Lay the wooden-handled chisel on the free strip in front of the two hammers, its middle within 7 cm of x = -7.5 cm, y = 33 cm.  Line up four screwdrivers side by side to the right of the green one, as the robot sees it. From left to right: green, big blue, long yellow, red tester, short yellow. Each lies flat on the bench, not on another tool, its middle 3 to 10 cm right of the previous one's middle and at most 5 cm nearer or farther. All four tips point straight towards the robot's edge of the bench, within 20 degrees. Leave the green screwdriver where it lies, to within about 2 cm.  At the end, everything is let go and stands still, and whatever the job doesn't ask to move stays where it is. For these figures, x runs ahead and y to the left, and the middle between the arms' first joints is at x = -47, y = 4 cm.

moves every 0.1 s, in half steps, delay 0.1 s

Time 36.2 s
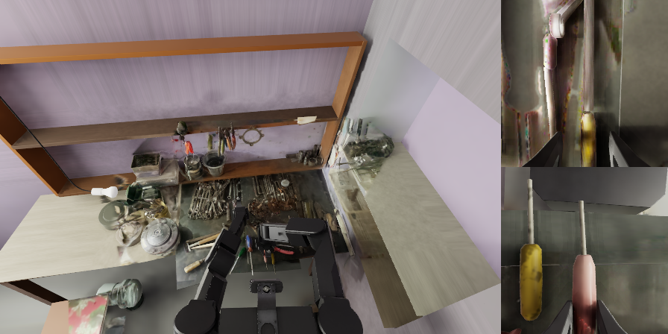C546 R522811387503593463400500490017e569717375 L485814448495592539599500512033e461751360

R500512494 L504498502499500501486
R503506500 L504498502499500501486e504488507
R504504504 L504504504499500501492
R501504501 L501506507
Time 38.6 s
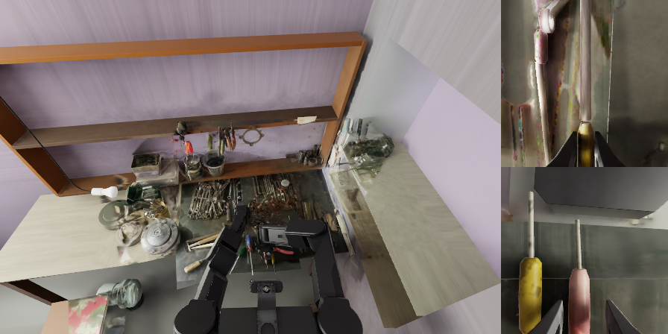C546 R522812383505592462401501490030e569718374 L487813447496594535599500512012e462748362

R541426522503502503527 L495432473508532501490
R556442515501502501507 L500450455508540501490
R567460513 L502472439508542501490
R573468513 L501484432507540499490
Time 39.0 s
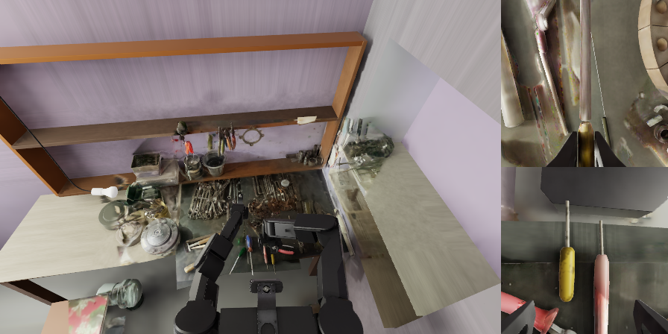C546 R528798386503593463401499489069e579708374 L487801440504593536599500488012e447756355

R579476513 L504486429506540498490
R581476516 L503486428504540499490
R581476516 L507486430504540499490
R580474518 L511488431506538500490
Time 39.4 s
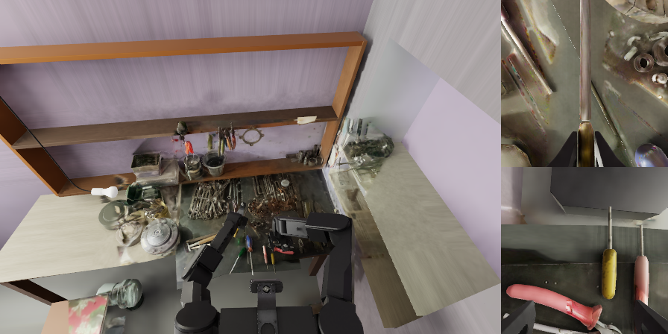C546 R541795387503592462401498489069e589703372 L488800426516593534592499461012e435761347

R576476513 L524490433504538502490e453496480
R571478514 L532492434503540500490e461488489
R562480512 L536492444504542502490
R556482512e541488480 L541490453503540500490
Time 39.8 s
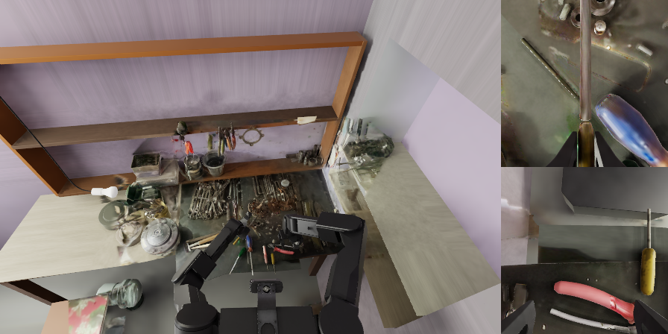C546 R554792388503593462401499489069e598700369 L494800413525593528577499437012e427762343

R543482510e535492482 L542492460503540500490
R532486509 L540492464503540500490
R515488508 L533488474503538500490e491470524
R507490507 L531486478504536502490e493464528
